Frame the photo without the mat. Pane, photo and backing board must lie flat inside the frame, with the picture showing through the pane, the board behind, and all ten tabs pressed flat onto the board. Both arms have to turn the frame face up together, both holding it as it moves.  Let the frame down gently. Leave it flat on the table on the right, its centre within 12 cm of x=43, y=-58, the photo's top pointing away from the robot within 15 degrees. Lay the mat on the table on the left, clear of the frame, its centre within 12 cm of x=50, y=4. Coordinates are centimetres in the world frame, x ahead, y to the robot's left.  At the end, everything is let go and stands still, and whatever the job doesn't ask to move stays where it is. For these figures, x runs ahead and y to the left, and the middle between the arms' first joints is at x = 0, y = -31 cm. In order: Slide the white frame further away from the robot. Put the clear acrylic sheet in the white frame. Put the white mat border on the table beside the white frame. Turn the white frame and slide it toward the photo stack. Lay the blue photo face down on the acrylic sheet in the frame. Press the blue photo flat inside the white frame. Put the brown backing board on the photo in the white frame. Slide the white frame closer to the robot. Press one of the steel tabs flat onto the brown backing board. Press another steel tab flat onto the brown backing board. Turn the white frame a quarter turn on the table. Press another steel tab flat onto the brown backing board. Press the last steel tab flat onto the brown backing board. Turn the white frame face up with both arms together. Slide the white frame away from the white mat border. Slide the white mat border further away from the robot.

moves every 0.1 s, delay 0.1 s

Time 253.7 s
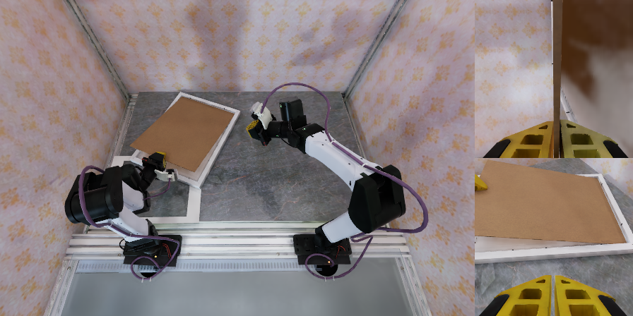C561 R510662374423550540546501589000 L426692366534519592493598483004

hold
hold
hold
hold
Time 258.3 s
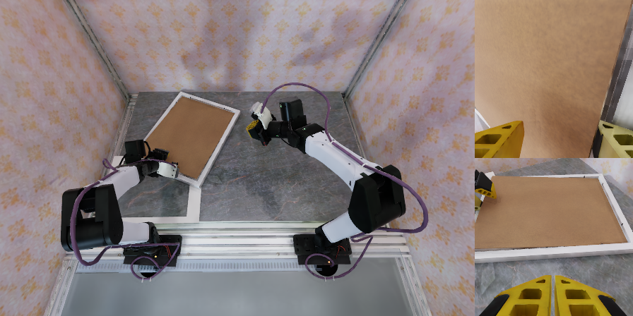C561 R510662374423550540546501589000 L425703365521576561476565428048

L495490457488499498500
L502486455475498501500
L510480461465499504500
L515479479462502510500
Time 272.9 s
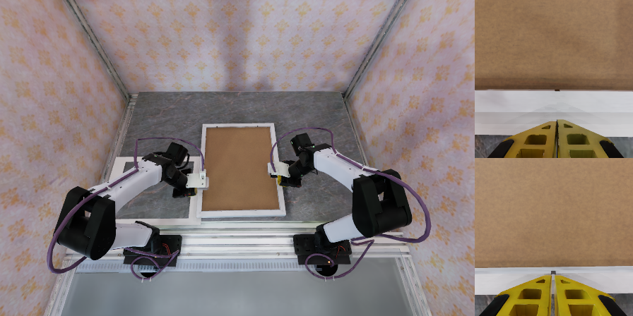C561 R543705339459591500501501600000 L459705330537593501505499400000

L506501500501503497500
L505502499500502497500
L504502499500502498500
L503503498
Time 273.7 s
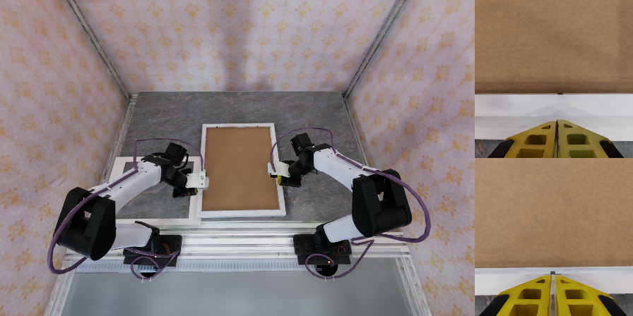C561 R543705339459591500501501600000 L459705331540592502503501400000

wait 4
R501502499 L508503500500499500500
R501505498501500500500 L516505501500498500500
R501506499 L513506500
R501506500 L506505501499497500500
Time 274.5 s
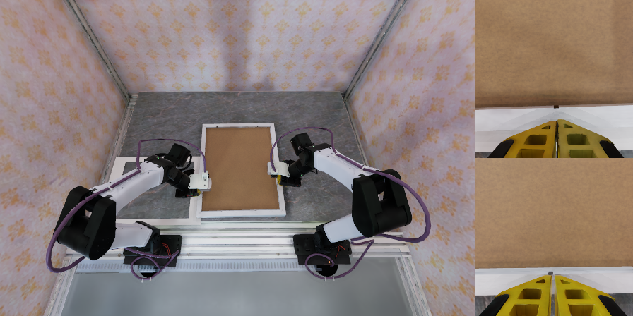C561 R543704340459591501501500600000 L463705330541591501500501400000

R502512496 L499504504500497501500
R503518493498500499500 L499503505501497501500
R503517492 L498508503500497501500
R502512494 L497513501499497501500
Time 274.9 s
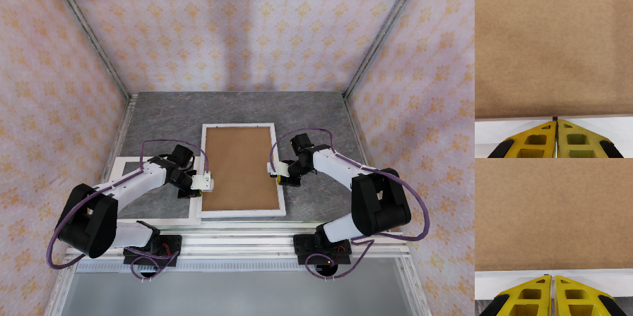C561 R543706340459591501501499600000 L464706330541591501500501400000

R502507495 L497512501499497501500
R502507495 L497510501499497502500
R502507494 L497510501499497502500
R502507494 L497510501499497502500
R502507494 L497510501499497502500
R502507494 L497510501499497502500
R502507494 L497510501499497502500
R502507494 L497510501499497502500
R502507494 L497510501499497502500
R502507494 L497510501499497502500
R502507494 L497510501499497502500
R502507494 L497510501499497502500
R502507494 L497510501499497502500
R501503494 L498505500498496502500
R500499493498501499500 L499500500498496502500
R496499494 L504500501498496502500
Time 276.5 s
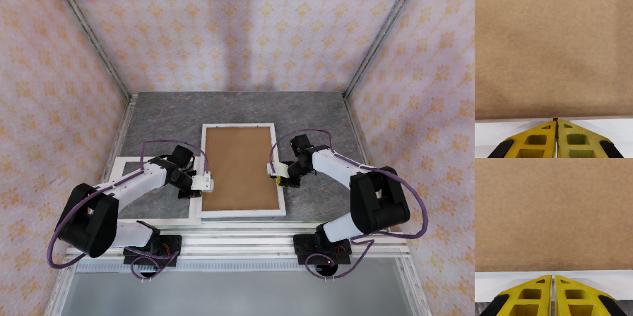C561 R543707340459591500501500600000 L464707330541591501501501400000

R491498496499501499500 L509499503499496502500
R487498497 L513499503499497502500
R483497497 L515499503499497501500
R480498496 L516499504
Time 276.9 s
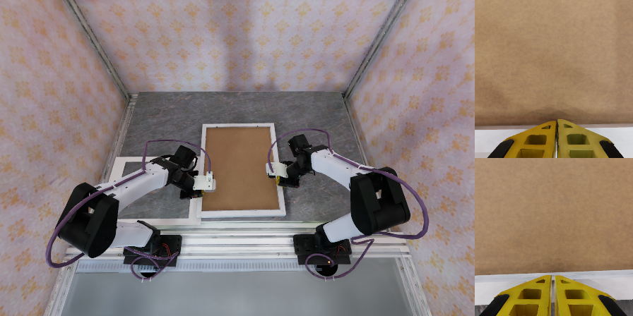C561 R542707340461592501503500600000 L466707330540591501502501400000

R480497496500498502500 L515498505500497501500
R486497498500498502500 L511496506501498500500
R493497500 L506494509502499500500
R503497502 L496493512503498500500
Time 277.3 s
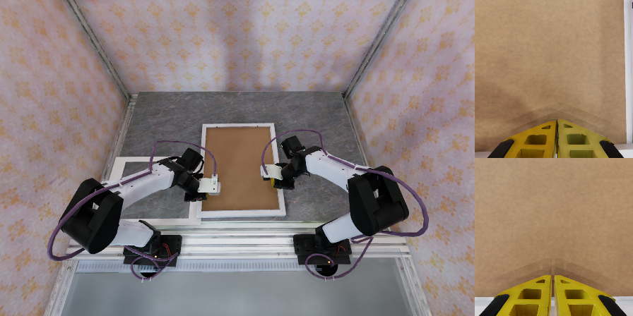C561 R537707338461592499500501600000 L470708327540592497500497400000

R510496502 L489493512503498500500
R509496504502499502500 L490493513504498499500
R505496505503499503500 L494493514505497499500
R502504500502497503500 L493502509505497501500
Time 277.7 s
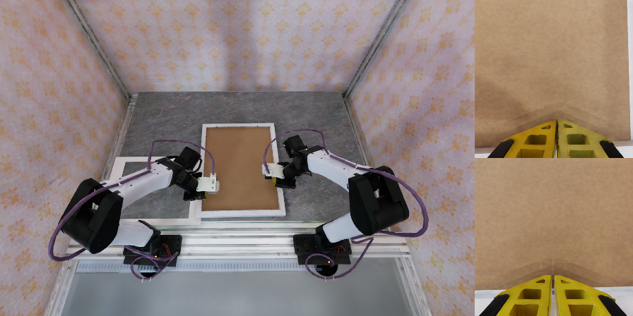C561 R539707339461592500502501600000 L469708328541591498500498400000

R503511496502498503500 L490509505505497501500
R503511494 L491510503503497502500
R504509493499499500500 L490508501501497504500
R504505494 L490507501500496505500
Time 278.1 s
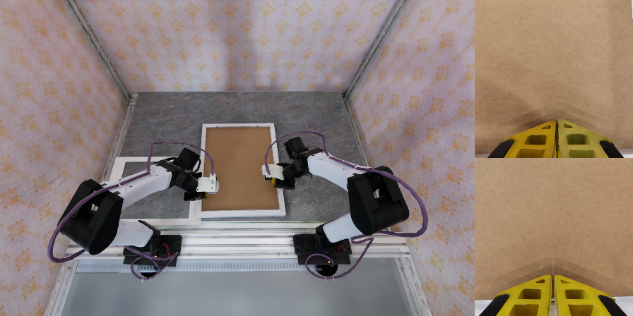C561 R538708339457590501501499600000 L470709329545589500500501400000

R504505493498499497500 L491506501500496506500
R504505494498499496500 L492506501500496506500
R503505494499499496500 L493506501500497506500
R505505492497499496500 L491507499498496507500
R506506488495499496500 L489508495497497507500
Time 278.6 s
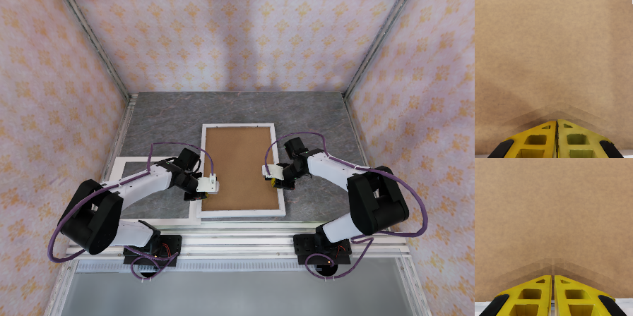C561 R538709339457590502501499600000 L470709329545589501500501400000

R508493490495498496500 L488494497497498507500
R509480491495497496500 L487481499497499507500
R518478496497499497500 L479479503498497506500
R524479503501500498500 L473479510502496504500
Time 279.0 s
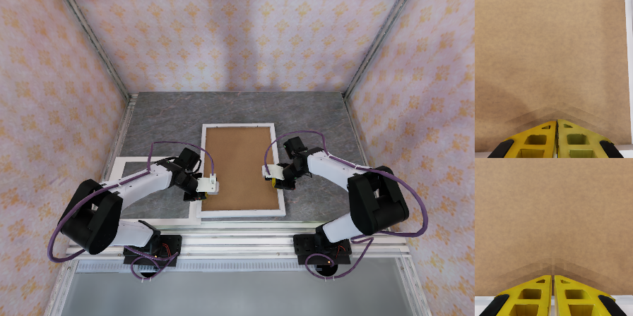C561 R538707338459591499500502600000 L469708328543590498499498400000

R521485502 L476485510503496503500
R512488500502498500500 L485490506503498503500
R504489498502496500500 L493492503502500503500
R502489499502496500500 L494492503502500503500
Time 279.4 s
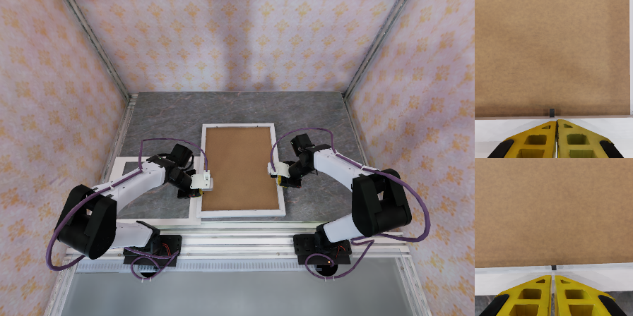C561 R543705339460591499503502600000 L464705329542591500502499400000

R501489499502497500500 L494492504502499503500
R501489500502497500500 L495492504502499502500
R501491500502498500500 L496493505503499502500
R501494500 L497495505502499502500
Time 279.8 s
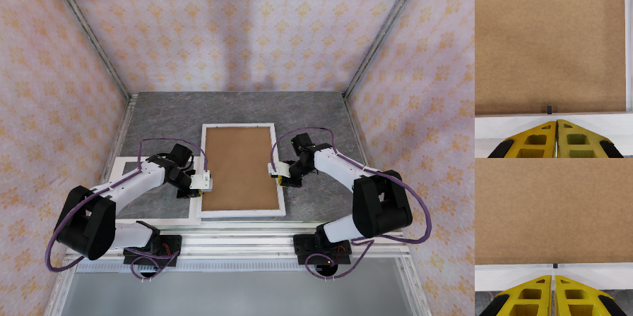C561 R544704339460591499501501600000 L464704329542591500502499400000

R501498499 L497498503
L498499502
hold
hold
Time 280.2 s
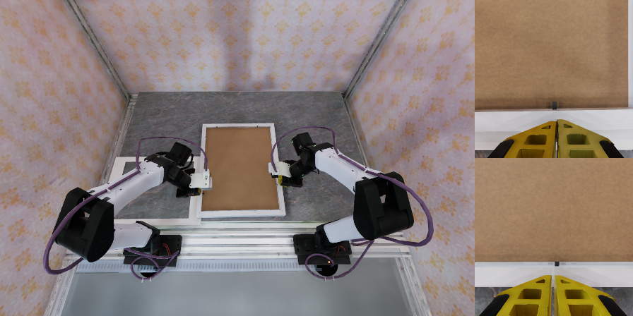C561 R544703338460591499500501600000 L463703330540592501502500400000

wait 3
R500506504501500501500 L502507503501500499500
R500512506502500501500 L503513505502500499500
R500512505 L503514505
R499513503 L502516502
